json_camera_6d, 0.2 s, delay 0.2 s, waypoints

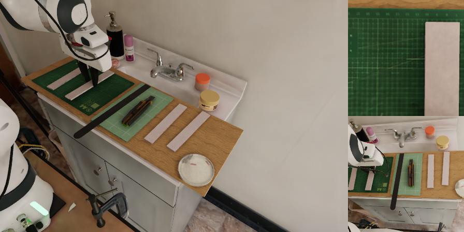R -295 -124 798, -6 71 70, 83 42 -36, 29. Camera 533, 7 -71 -70
{"arm": {"position": [-0.295, -0.124, 0.798], "rotation": [0.550, -0.563, 0.617, 0.833, 0.424, -0.356], "gripper": 0.029}}

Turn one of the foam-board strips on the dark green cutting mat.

{"arm": {"position": [-0.281, -0.154, 0.807], "rotation": [0.038, -0.698, 0.715, 0.997, 0.079, 0.025], "gripper": 0.022}}
